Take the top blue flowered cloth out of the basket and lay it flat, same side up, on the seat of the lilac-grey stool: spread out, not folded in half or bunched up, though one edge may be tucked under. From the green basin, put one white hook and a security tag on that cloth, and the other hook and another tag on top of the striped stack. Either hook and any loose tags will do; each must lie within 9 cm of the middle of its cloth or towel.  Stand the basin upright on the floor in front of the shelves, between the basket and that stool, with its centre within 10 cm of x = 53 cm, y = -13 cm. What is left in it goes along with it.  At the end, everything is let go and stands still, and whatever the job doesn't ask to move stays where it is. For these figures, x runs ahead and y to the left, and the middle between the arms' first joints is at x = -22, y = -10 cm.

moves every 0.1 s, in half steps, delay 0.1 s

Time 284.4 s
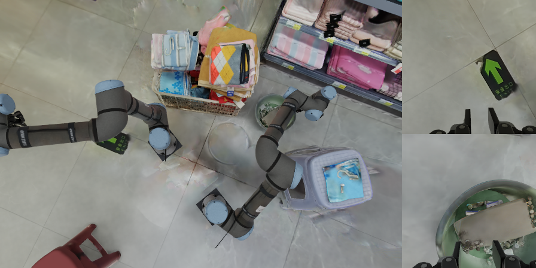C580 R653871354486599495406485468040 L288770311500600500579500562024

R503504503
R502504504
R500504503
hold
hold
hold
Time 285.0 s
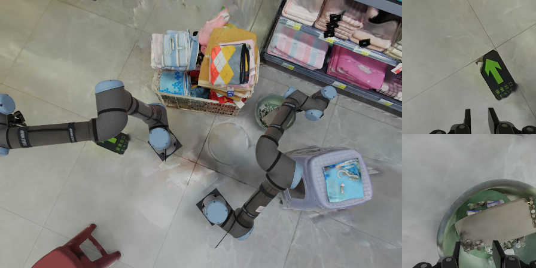C580 R653871354486599495406485468040 L288770311500600500579500562024

hold
hold
hold
hold
hold
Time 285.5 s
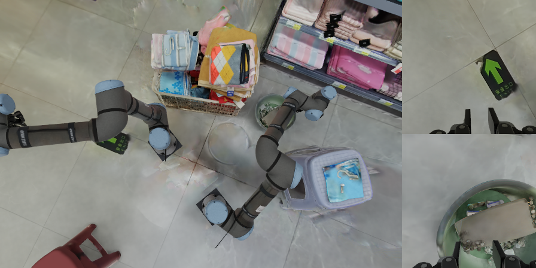C580 R653871354486599495406485468040 L288770311500600500579500562024

hold
hold
hold
hold
hold
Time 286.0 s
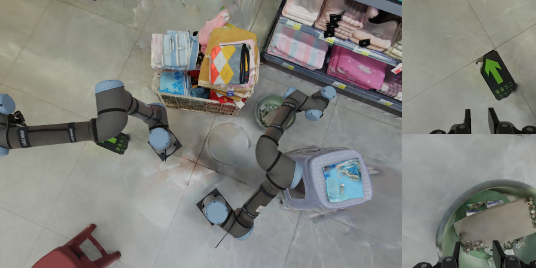C580 R653871354486599495406485468040 L288770311500600500579500562024

hold
hold
hold
hold
hold
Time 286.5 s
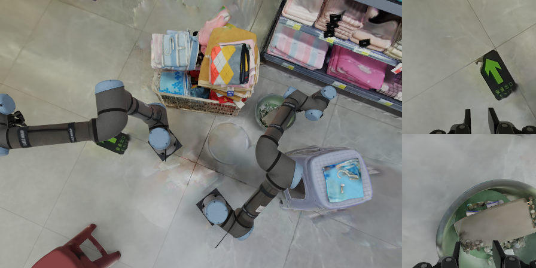C580 R653871354486599495406485468040 L288770311500600500579500562024

done
